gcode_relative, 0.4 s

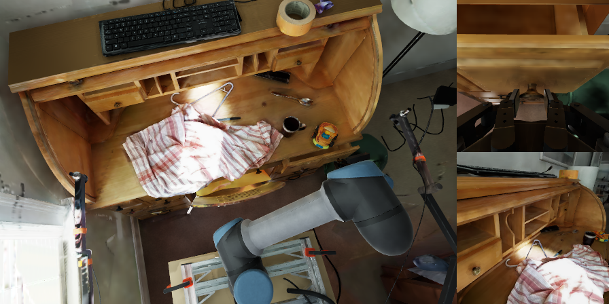R 357 -585 69, 57 0 -82, 0 -100 0, 32. Camera 153 36 1260, 32 -9 -94, -26 -96 0

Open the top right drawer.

G91 G1 X-23.7 Y0.3 Z0.1 A0.2 B0.8 C0.0 S0.1
